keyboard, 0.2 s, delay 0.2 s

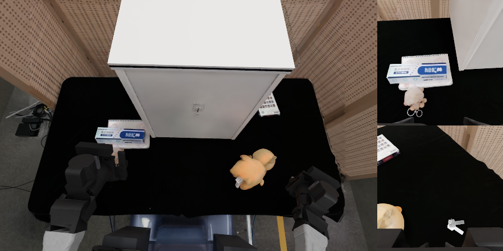R 432 807 67, 39 67 64, 83 4 -55, 24. L -250 684 123, 7 68 73, 100 -1 -9, 73. Camera 920, 1 93 36, 100 -1 0

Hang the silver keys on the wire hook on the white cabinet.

R> d2 f7 w2 x1
